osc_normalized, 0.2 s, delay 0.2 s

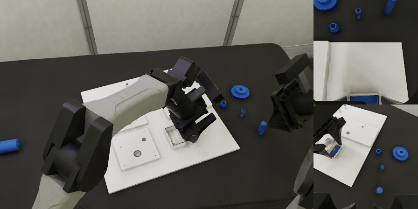R 283 -374 125, 57 41 -71, 57 -82 -1, 31. L 359 -171 29, 9 -55 -83, -98 -19 2, 63. Camera -121 -5 711, 66 -10 -75, -16 -99 -1

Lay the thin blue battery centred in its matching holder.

[0.000, 0.000, 0.000, 0.000, 0.000, 0.000, 0.16, 0.010, -0.004, 0.098, -0.026, -0.030, -0.007, -0.61]
